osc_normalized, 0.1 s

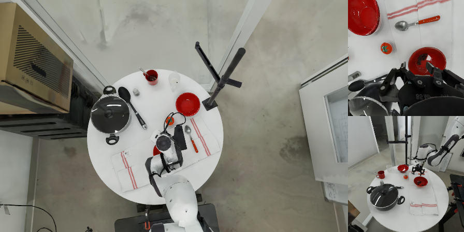R 586 -107 122, 10 -5 -99, -99 -5 -9, 69. Camera 470 -126 1424, 20 -3 -98, -16 -99 0

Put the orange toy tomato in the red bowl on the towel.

[0.045, -0.014, -0.002, 0.003, 0.006, 0.021, -0.58]
